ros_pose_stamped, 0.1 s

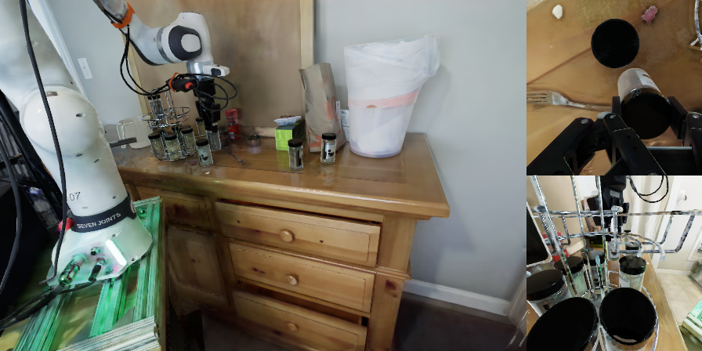R 307 319 114, -2 1 -100, -32 95 2, 45. Camera 208 -588 357, 25 85 -45, 94 -33 -10
pose: {position: {x: 0.3067, y: 0.3188, z: 0.1141}, orientation: {x: 0.162, y: -0.987, z: -0.009, w: 0.007}}
gripper: {position: 0.0451}

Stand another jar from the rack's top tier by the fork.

pose: {position: {x: 0.3108, y: 0.3187, z: 0.0875}, orientation: {x: 0.171, y: -0.985, z: -0.001, w: 0.003}}
gripper: {position: 0.0050}
